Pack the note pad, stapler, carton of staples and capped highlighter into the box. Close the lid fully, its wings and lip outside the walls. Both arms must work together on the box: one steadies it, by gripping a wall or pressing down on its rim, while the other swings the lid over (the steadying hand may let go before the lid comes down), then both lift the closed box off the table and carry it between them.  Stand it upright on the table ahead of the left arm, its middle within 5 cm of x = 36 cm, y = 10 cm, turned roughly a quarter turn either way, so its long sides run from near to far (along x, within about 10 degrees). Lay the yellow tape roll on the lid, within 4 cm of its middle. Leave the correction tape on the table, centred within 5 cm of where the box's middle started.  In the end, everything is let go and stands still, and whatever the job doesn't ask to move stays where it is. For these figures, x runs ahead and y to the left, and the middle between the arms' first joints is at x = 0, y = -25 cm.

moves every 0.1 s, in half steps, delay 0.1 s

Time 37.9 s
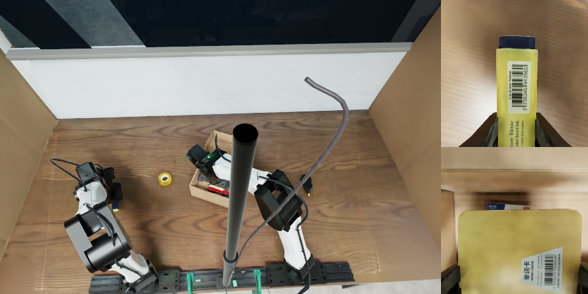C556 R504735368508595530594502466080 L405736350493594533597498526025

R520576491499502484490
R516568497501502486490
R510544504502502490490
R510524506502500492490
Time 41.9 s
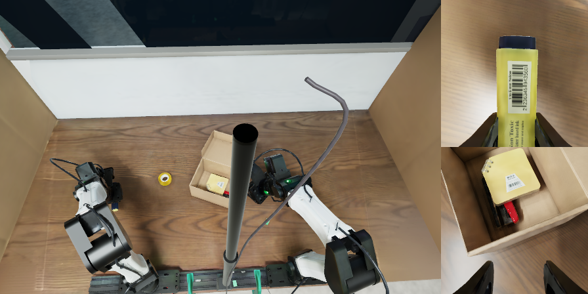C556 R532720353451581533566510574039 L405735350493594533597499526025

R510488454525454519500
R504486458523460517495
R500486462519466517495
R498488464515472515500
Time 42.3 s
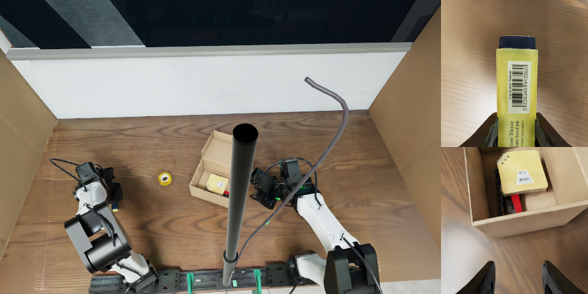C556 R537720349441574532550502587036 L405735350493594533597499526025

R500490466513476515500
R500492466511478515500
R501492468511480515500
R497490470511480515500
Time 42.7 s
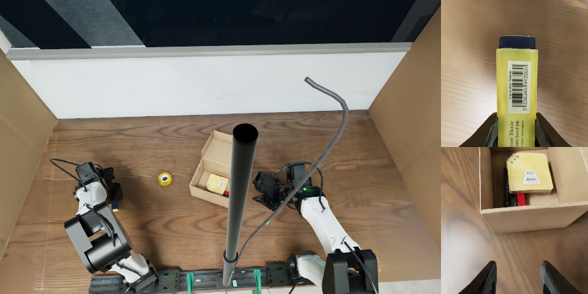C556 R539720347437571531542498591035 L405735350493594533597499526025

R493490474507484514500
R489490477505488512500
R489490479503492512500
R489492479501494512500
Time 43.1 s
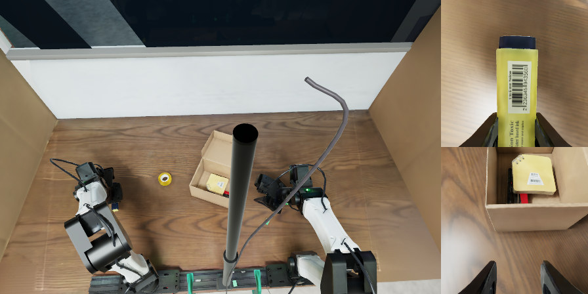C556 R540719346434569530538496592035 L405735350493594533597499526025

R489492479501494512500
R491492486500494510500
R492494490500496506500
R496496494
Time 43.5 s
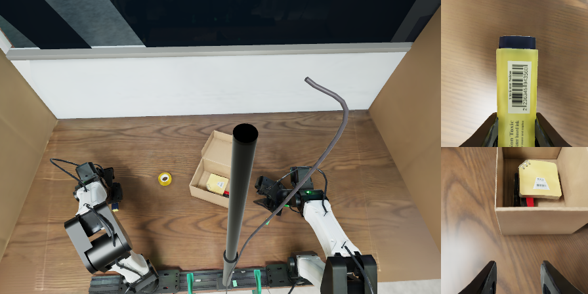C556 R539719344432567529536496593035 L405735350493594533597499526025

hold
hold
hold
hold
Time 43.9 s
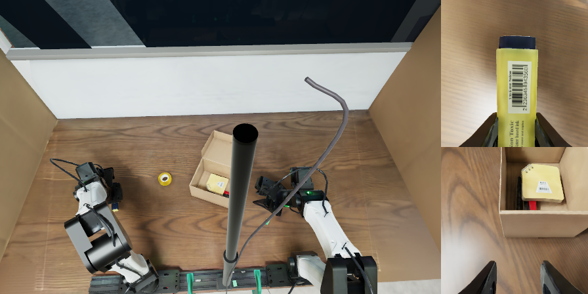C556 R538718343430565529535497594035 L405735350493594533597499526025

L528502497496492500490
L558504493492484498490
L558502495492482498490
L560486509496478498490
L557472521500472500490
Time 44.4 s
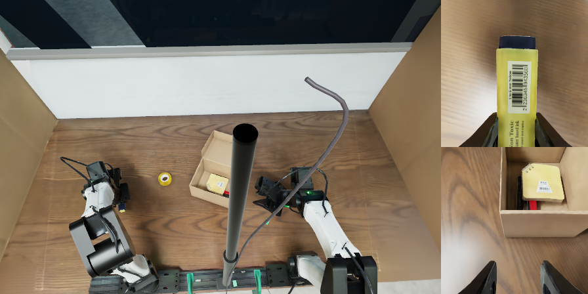C556 R538718343430565529535497594035 L412735350492595530596499529025

L565460529504470502490
L545462528506474502490
L545460530506472502490
L553458532506470502490
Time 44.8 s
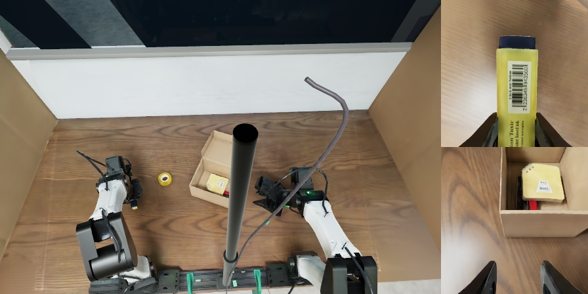C556 R538718343430565529535497594035 L423733351490596527593500537025

L568452539508468502490
L544456536512472503490
L546462536510470504490
L557466533506470504490
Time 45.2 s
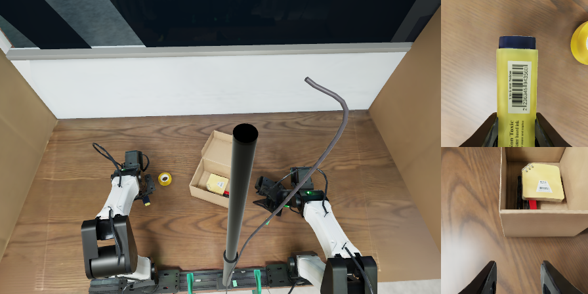C556 R538718343430566529535497593035 L434730353487596524589500546025

L574466537504470504490
L576470540506468502490
L574472537506466502490
L574470537508466502490
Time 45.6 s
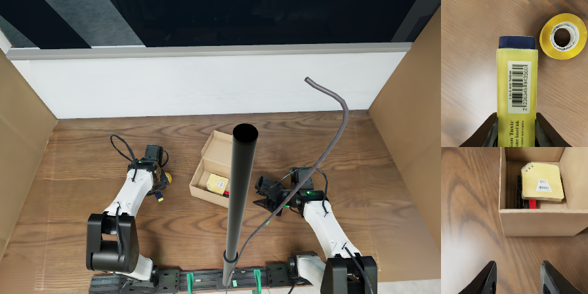C556 R538718343430566529536497593035 L446726356484596522585502553025

L552474534510472502490
L554478535510474502490
L563478533506474502490
L580478536506474502490
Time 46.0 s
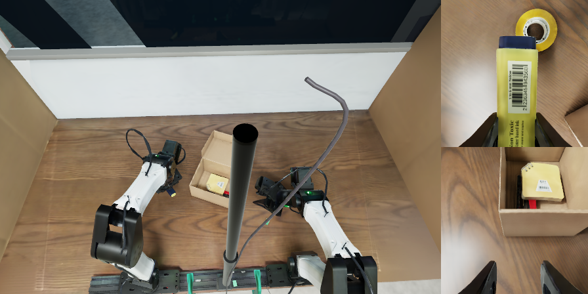C556 R538718343430566529536497593035 L457723359481596522579502562025

L559482533508478502490
L559484531508478502490
L567486529506478502490
L584486536508478502490
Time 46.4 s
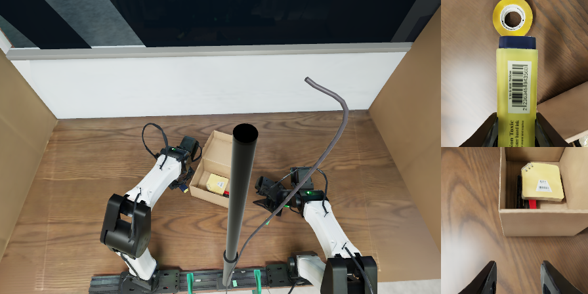C556 R538718343430566529536497593035 L467721361479596521573501568025

L563490529508482502490
L563492529508480502490
L569492527506480502490
L589494534508480502490
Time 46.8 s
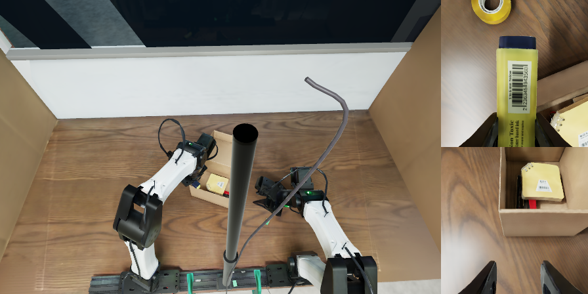C556 R538718343430566529536497593035 L478720364477595520569501573025

L567498525506484502490
L565502527506484502490
L571502527506482502490
L587506532508482502490
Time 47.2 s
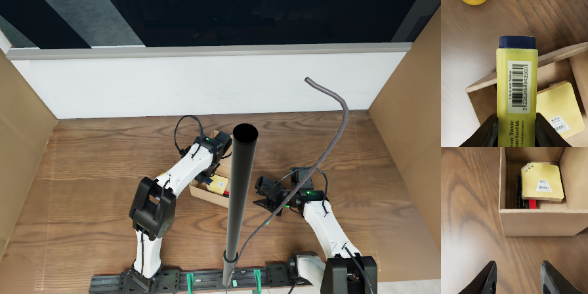C556 R538718343430566529536497593035 L489719367476595519564501577025

L581534524506484502490
L563556521506486502490
L541560518506488504490
L527558517506490502490
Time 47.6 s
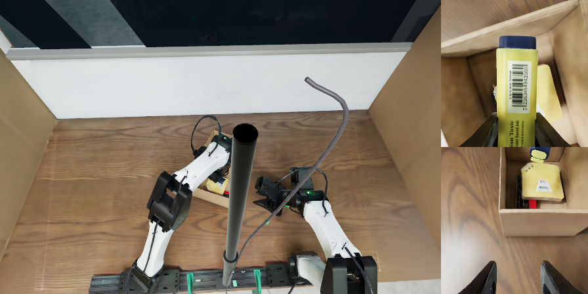C556 R538718343430566529536497593035 L499723369475595517560502580025

L517552513506494502490
L510552504502496504490
L500558494498498508490
L500556494498498510490
